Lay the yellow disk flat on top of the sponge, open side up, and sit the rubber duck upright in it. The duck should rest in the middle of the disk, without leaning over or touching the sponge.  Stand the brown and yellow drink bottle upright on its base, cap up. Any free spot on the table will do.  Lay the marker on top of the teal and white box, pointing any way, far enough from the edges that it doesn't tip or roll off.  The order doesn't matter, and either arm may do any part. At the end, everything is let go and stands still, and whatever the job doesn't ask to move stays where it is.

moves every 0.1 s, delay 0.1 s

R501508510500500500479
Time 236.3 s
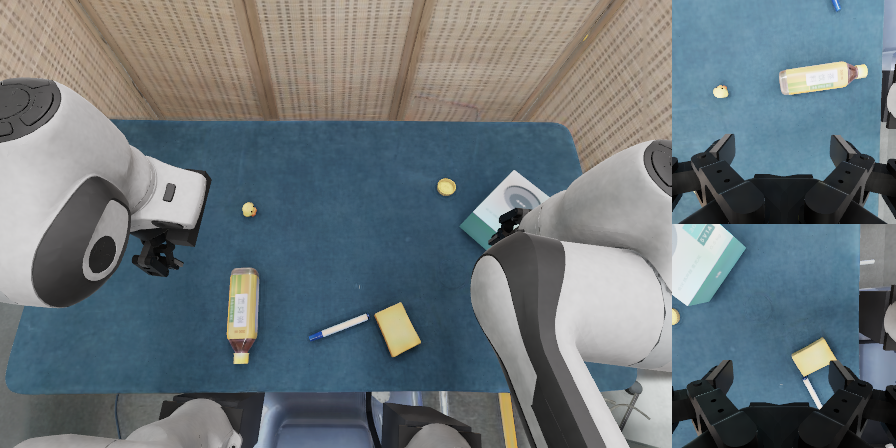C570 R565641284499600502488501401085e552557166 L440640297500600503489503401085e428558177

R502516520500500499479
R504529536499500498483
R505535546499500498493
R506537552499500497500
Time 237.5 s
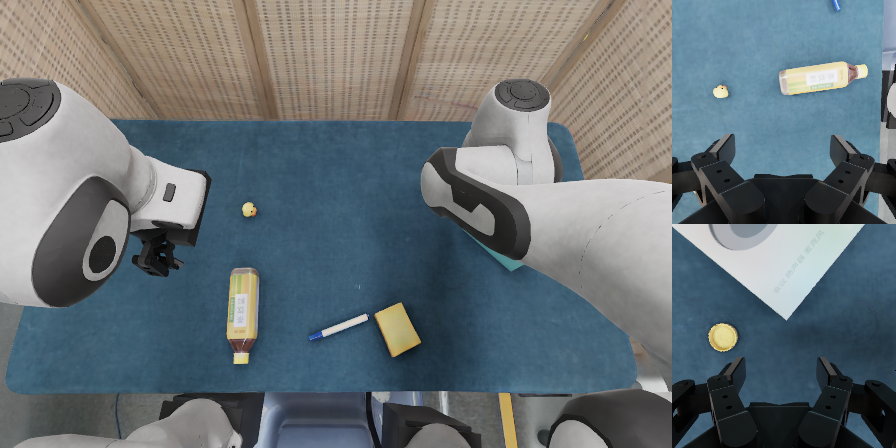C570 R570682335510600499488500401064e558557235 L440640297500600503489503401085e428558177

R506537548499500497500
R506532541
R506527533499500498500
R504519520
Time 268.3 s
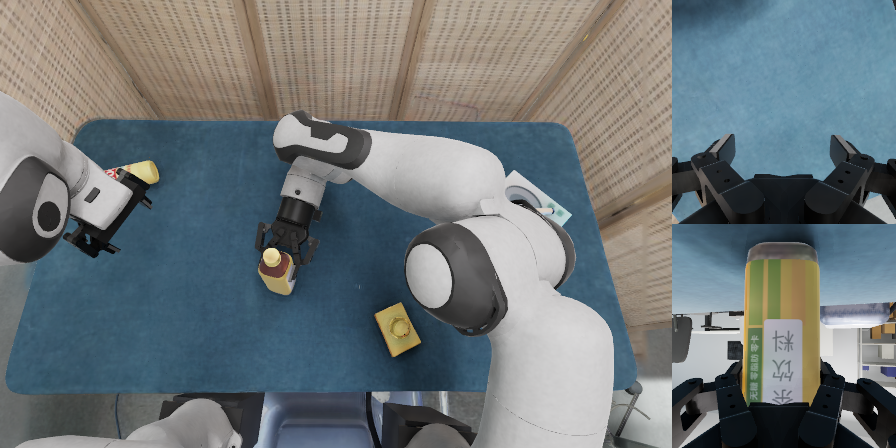C570 R470690293471526408595500470059e547602278 L409656307500600500456500410085e423551196

R501502501501500500522
R505500513501500500512
R509496526
R512487538500501500500
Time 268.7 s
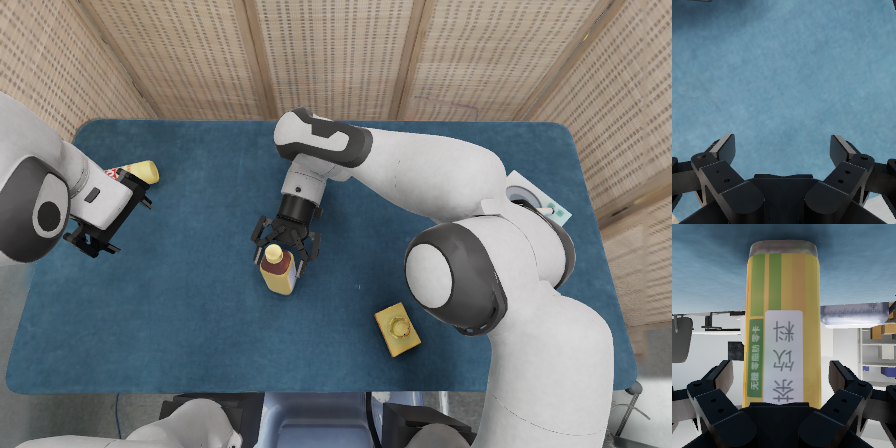C570 R470689296471527408595500470085e547603278 L409656307500600500456500410085e423551196

R513483540499502500500
R509484528499505499500
R505486517500507499500
R500493504500504500500
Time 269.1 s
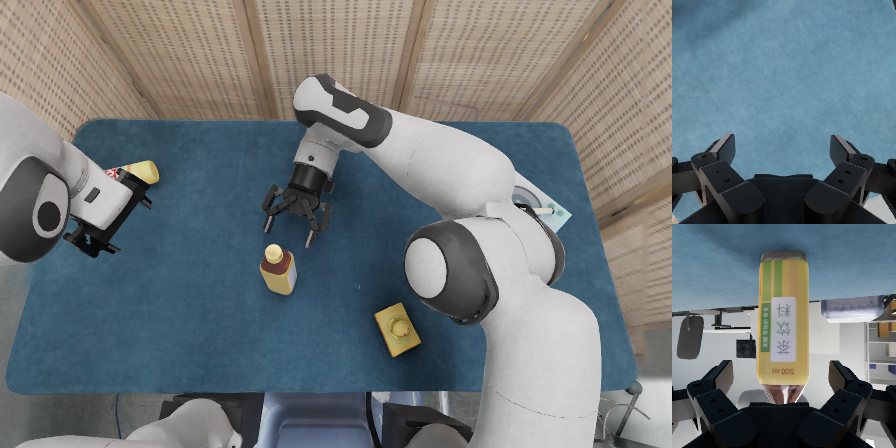C570 R475682310466526410594500465085e548608280 L409656307500600500456500410085e423551196

R499498500
R498502498
R499502500
hold
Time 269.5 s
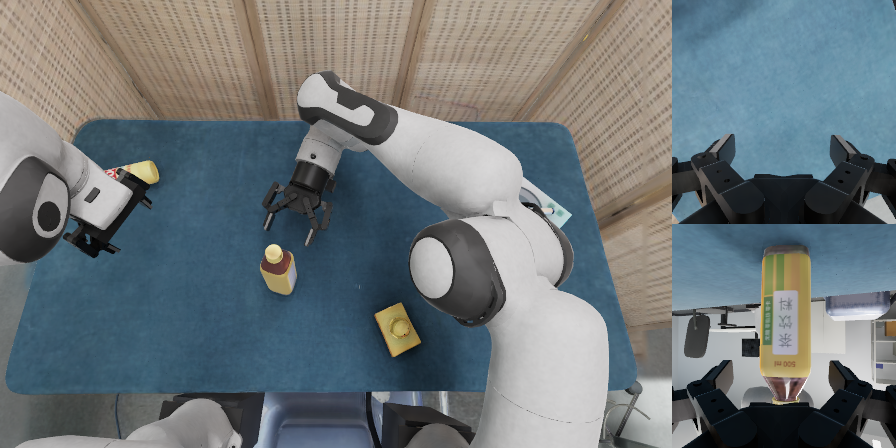C570 R475681310464526410593500463085e549607279 L409656307500600500456500410085e423551196

hold
hold
hold
hold
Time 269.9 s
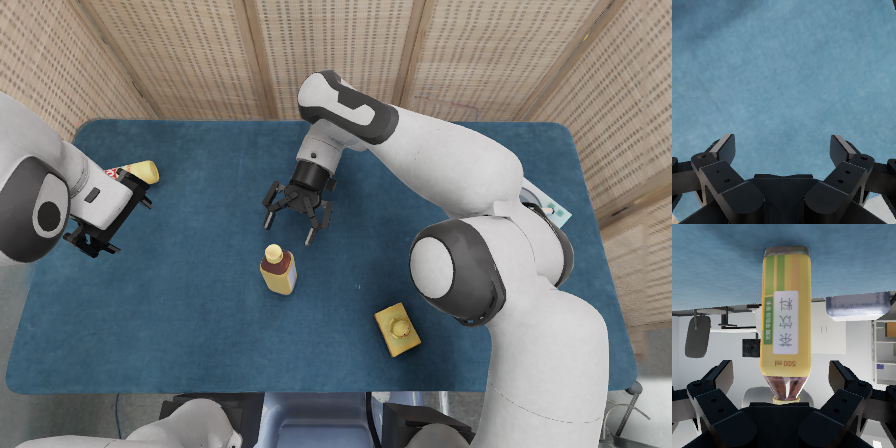C570 R475681310464526410593500463085e549607279 L409656307500600500456500410085e423551196

hold
hold
hold
hold
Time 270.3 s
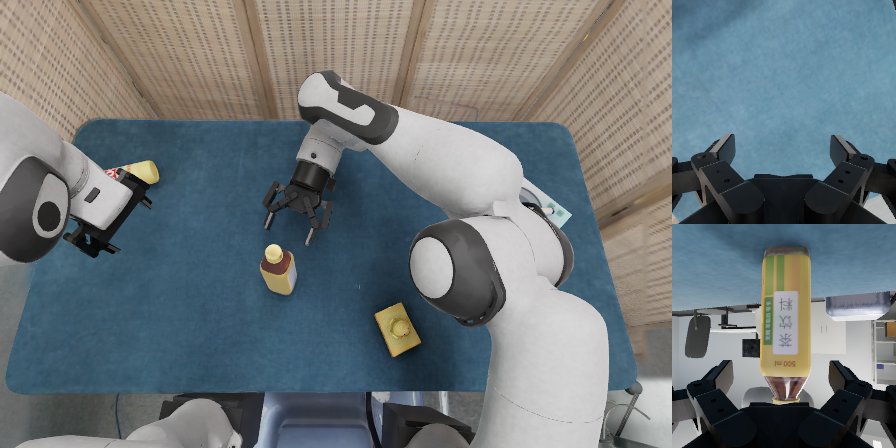C570 R475681310464526410593500463085e549607279 L409656307500600500456500410085e423551196

hold
hold
hold
hold
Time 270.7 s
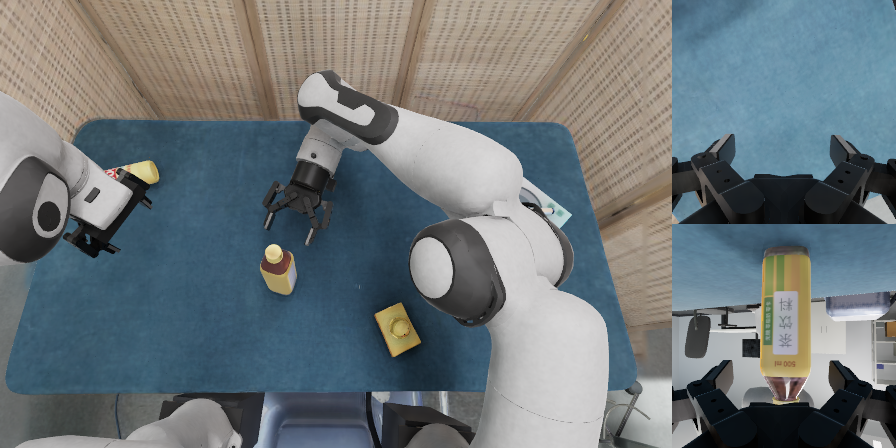C570 R475681310464526410593500463085e549607279 L409656307500600500456500410085e423551196

hold
hold
hold
hold
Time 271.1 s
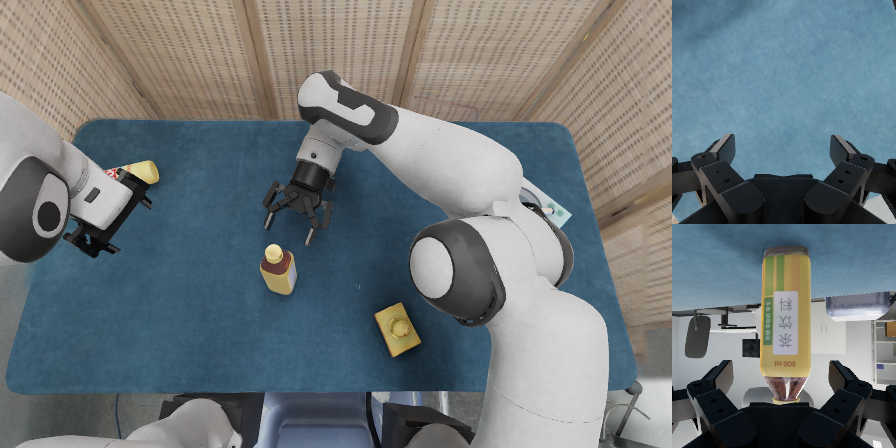C570 R475681310464526410593500463085e549607279 L409656307500600500456500410085e423551196

done
